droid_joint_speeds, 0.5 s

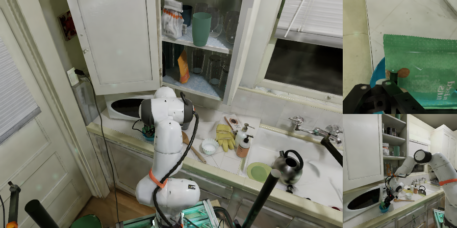R joints -17 28 9 -123 96 149 40, 622 -11 51, 54 48 -69, 67 -74 0, 63. Camera -440 91 1193, 71 -17 -68, -24 -97 0

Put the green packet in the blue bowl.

[0.00, 0.00, 0.00, 0.00, -0.03, 0.00, 0.03, 0.14]
